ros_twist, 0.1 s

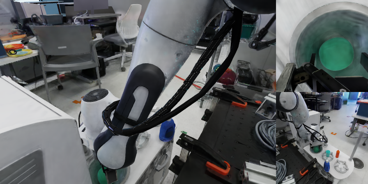R 594 191 -10, 1 0 -100, -92 38 -1, 82. Camera 274 401 558, 54 -67 -52, -78 -63 0

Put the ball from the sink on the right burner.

twist: {linear: {x: -0.001, y: -0.001, z: -0.022}, angular: {x: 0.00, y: 0.00, z: 0.00}}
gripper: {position: 0.083}
